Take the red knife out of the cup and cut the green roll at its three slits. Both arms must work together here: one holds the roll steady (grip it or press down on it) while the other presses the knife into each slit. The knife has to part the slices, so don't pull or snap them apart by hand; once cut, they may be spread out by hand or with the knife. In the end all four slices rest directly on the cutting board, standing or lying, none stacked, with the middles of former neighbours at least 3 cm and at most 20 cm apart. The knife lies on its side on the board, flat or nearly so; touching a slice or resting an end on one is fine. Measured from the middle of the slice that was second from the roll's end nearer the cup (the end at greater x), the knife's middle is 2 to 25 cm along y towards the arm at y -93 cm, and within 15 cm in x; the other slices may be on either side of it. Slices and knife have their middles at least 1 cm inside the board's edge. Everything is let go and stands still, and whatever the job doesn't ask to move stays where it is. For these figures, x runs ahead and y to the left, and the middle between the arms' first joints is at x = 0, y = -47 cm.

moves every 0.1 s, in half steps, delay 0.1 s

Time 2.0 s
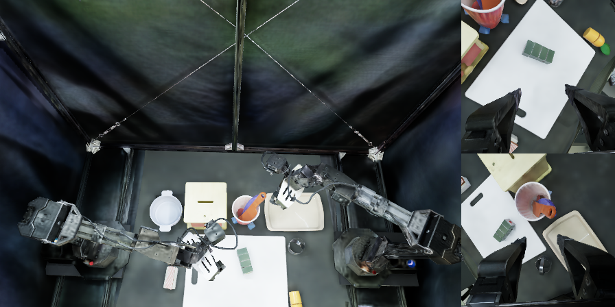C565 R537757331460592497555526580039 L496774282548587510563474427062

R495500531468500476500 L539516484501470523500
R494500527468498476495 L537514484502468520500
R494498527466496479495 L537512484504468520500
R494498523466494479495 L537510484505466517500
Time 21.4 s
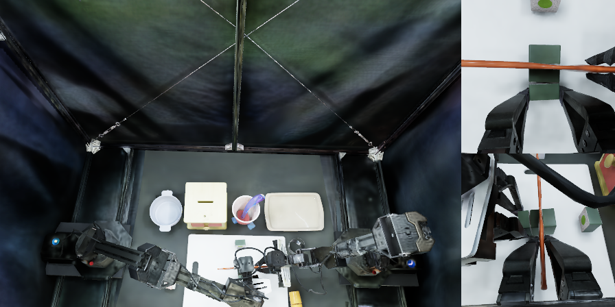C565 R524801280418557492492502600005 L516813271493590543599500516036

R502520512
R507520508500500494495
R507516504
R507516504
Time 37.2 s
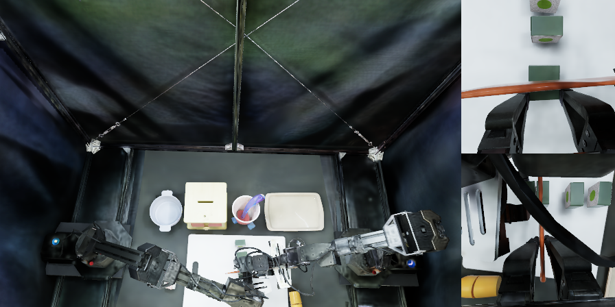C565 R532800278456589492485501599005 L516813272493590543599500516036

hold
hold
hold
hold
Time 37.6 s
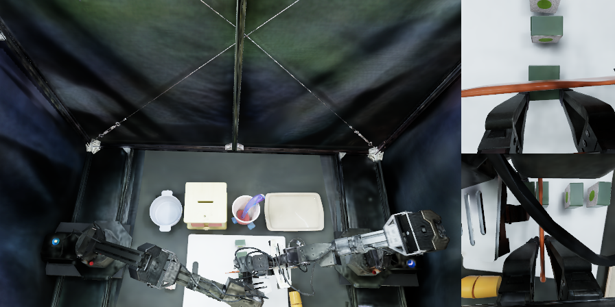C565 R532800278456589492486501599005 L516813272493590543599500516036

hold
R500504519500506508495
R497504537501512516495
R499516538501512523495
R500526534501510525495
R500534519500504527495
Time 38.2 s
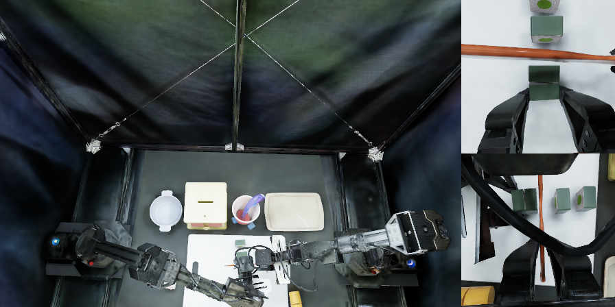C565 R529800283443582496492500600005 L516813272493590543599500516036

R501542510500502527495
R502544506500500521495
R504538505500502519495
R504532505500502515495
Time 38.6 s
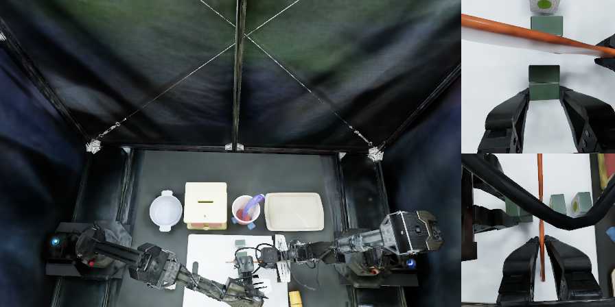C565 R527804284430571495493499600005 L516813272493590543599500516036

R503528503502500514495
R503526503502500512495
R504524501502500512495
R504524501502500512495
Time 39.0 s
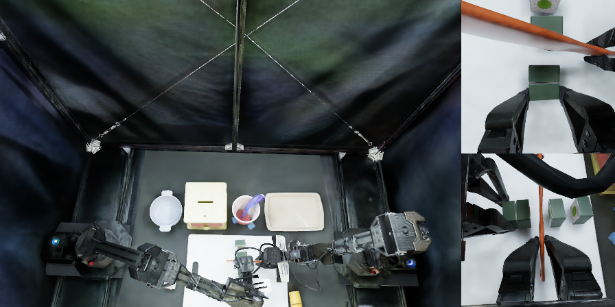C565 R525805285422562496494499600005 L516813272493590543599500516036

R506522500502498512495
R508522500502498512495
R511524501502498512495
R513526500501500510495
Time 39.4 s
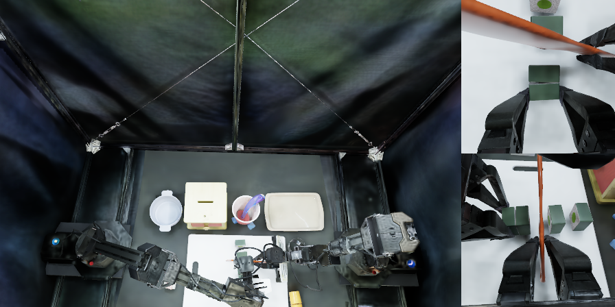C565 R523805285415552496494498600005 L516813272493590543599500516036

R513526500501500510495
R513526500501500510495
R515526500501498510495
R516526499
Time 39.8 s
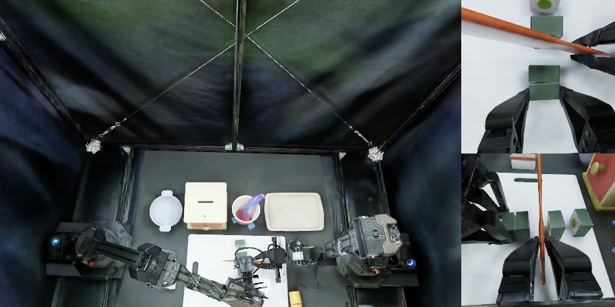C565 R522805285409541496494497600005 L516813272493590543599500516036

R521528502
R521526502501500491495
R523524501501500489495
R523524501501500489495
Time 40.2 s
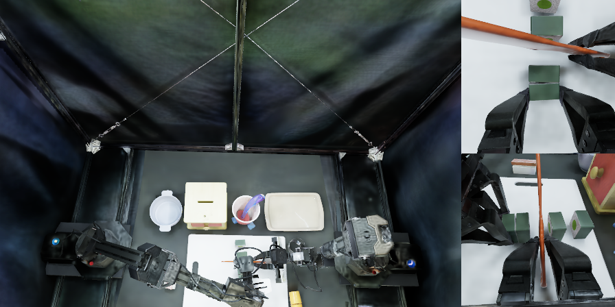C565 R521806285408539496494497600005 L516813272493590543599500516036

R523524501501500489495
R521522502501500491495
R521522500501500491495
R521522500501500491495
R515518500500500494495
R510512499
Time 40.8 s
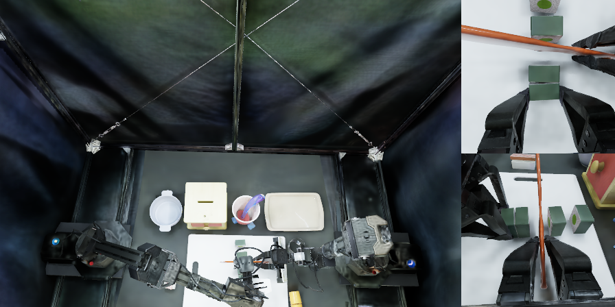C565 R524808285409542496494497600005 L516813272493590543599500516036

R504504499
hold
hold
hold
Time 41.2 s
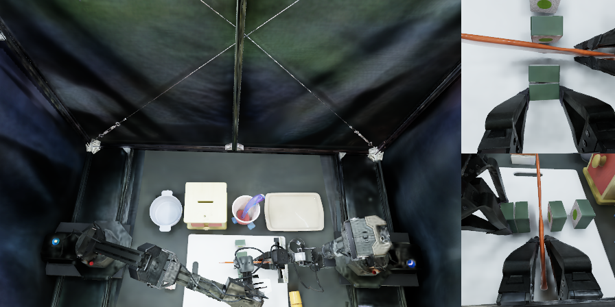C565 R524809285410543496494497600005 L516813272493590543599500516036

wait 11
R498502501
R500506500501498502495
R498506501501500504495
R497504503499500504495
R499504502
R499504502
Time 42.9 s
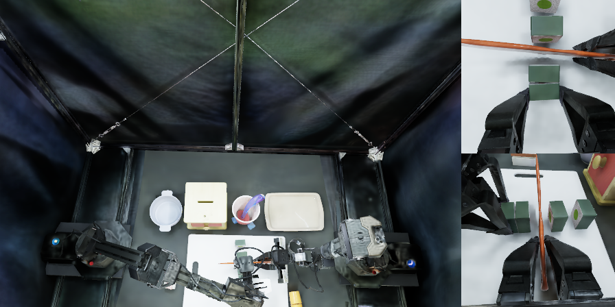C565 R524809284409541496494497600005 L516813272493590543599500516036

R501484502498500494495
R500464500498498486495
R498444501497496484495
R492430502498496486495
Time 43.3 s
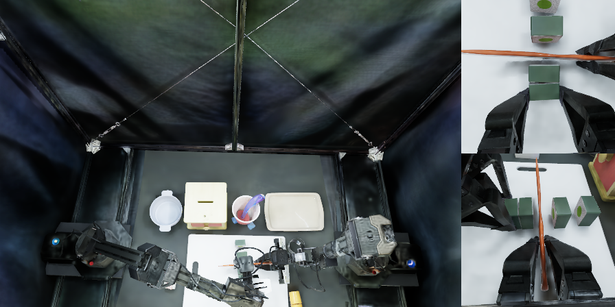C565 R526808283414550492490499600005 L516813272493590543599500516036

R489432497498498486495
R486434490500496485495
R485448484501496489495
R484460482501496496495
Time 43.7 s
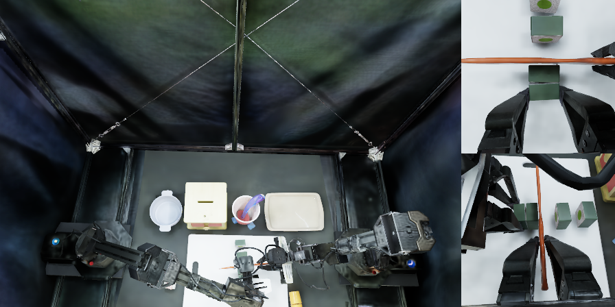C565 R527801282422561491489501599005 L516813272493590543599500516036

R483466478500496500495
R482468474501496502495
R482468474501496502495
R485474471501494502495 L501500504
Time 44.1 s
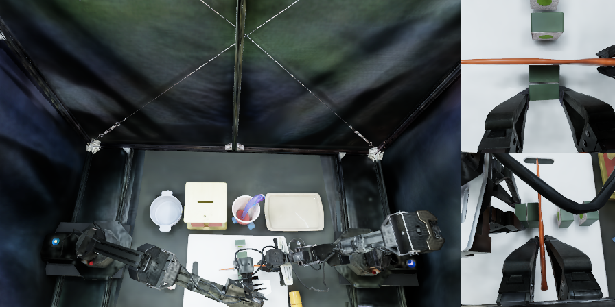C565 R527800280425566491490502599005 L516813270494590543599499515036

R485480471501494504495 L502500506
R485480473502492506495 L500502508
R486480475502492506495 L502500508
R484478476502492506495 L501502510
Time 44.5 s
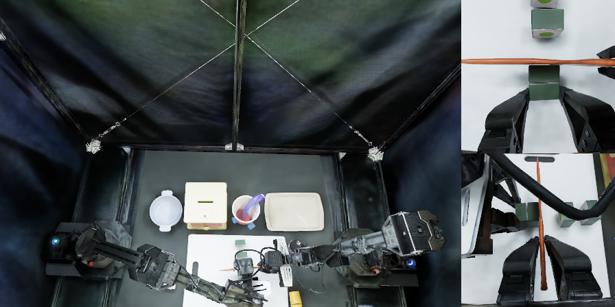C565 R527800280426567492490502600005 L516813270494590543599500515036

R485478477502492506495 L500500508
R487480477500492508495 L503500510
R485480477500492508495 L503500510
R487480477500492508495 L501500510
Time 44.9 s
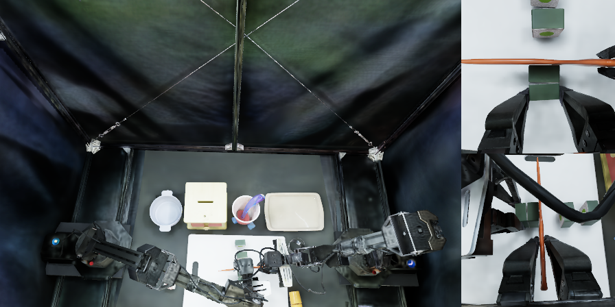C565 R527800279426567491490501599005 L516813269494590542599500515036

R488482483500494506495 L502500512
R488482483500494506495 L502502512
R489484485500494506495 L502502512
R489484485500496506495 L502500514
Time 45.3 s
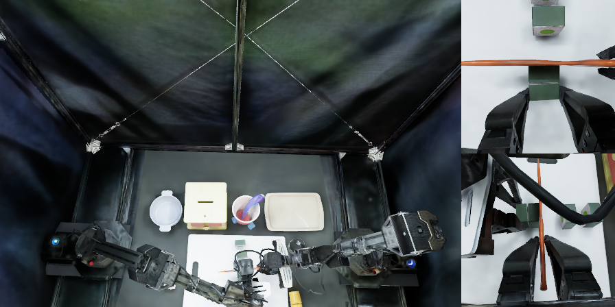C565 R527800279426566491489501599005 L516813269494590542599500515036

R490484486499496504495 L502500514
R490484486499496504495 L502502514
R490486486502496506495 L502500514
R492488488 L503500516
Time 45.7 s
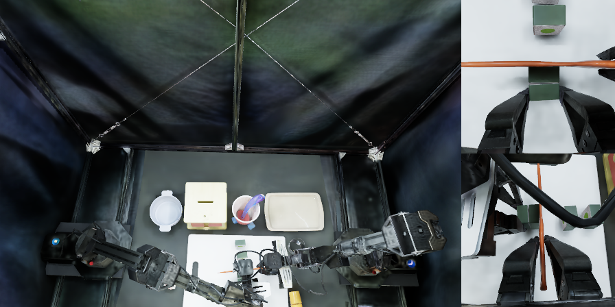C565 R526799276425566489486500599005 L516813270494590543599499515036

R494492500 L502500508
R493494511
R495492510
R495494510
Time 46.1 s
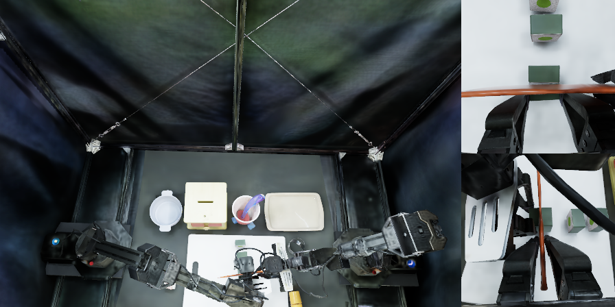C565 R526798275425565489486500599005 L516813271493590543599500516036

R495494510
R494494508
R496496507
R495496506
R497496505 L501502496
R497496503 L501502496
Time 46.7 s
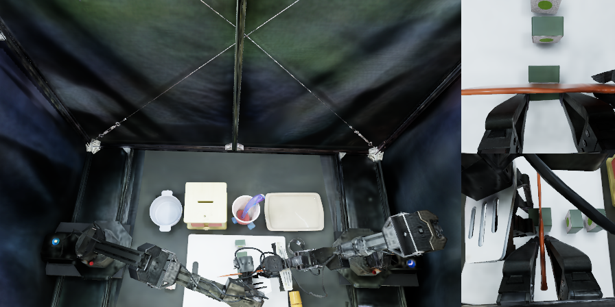C565 R526798276425565490486500599005 L516813272493590543599500516036

R497496503 L501502496
L501502496
L501502496
L501502496
R503504497
R503504497
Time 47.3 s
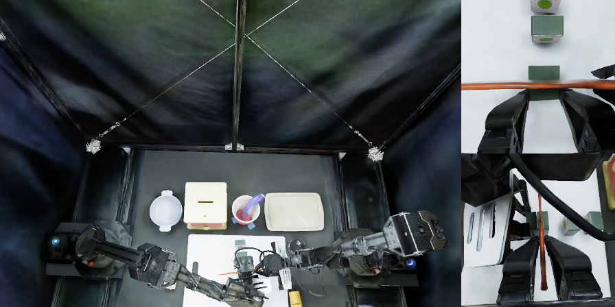C565 R525797277424564490487500599005 L516813272493590543599500516036

R505506496
R505504496500498494495
R505500496501496489495
R505504496501496489495
R502504499501498491495
R500506500
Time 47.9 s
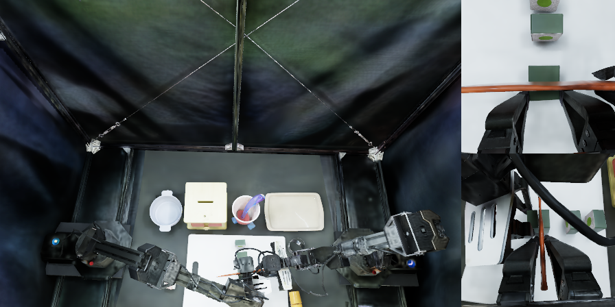C565 R525797276427568489485501599005 L516813271494590543599499516036

R499508498
R497510497
R497512497
R494512495
